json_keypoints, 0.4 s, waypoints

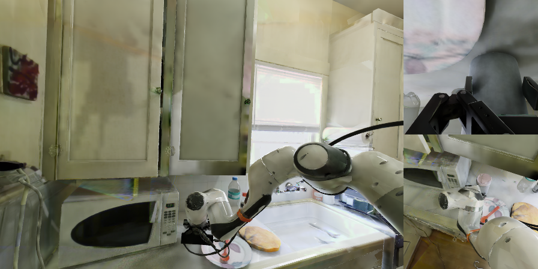R 791 41 46, 55 -42 -72, 61 80 0, 64. Camera 95 509 549, 83 -55 -1, -55 -83 5
{"arm": {"points": [725.4, 91.0, 132.8, 765.8, 7.4, 46.1, 816.5, 73.8, 45.9]}}

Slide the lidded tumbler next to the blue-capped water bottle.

{"arm": {"points": [752.6, 39.4, 126.4, 781.0, -48.4, 39.0, 840.3, 10.5, 39.2]}}
